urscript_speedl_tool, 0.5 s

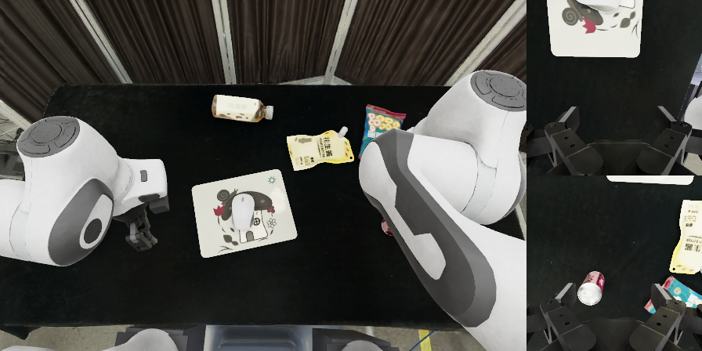R 268 622 222, -1 100 0, -25 0 97, 85. L -241 653 157, 4 100 -8, 24 -8 -97, 85. Camera 845, 0 93 37, 100 0 0

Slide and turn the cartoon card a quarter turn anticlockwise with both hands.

speedl(in_tool([0.001, -0.003, -0.003, 0.00, 0.00, 0.00]), a=5) # right
rq_move(1) # right
speedl(in_tool([0.000, 0.000, 0.000, 0.00, 0.00, 0.00]), a=5) # left
rq_move(0) # left
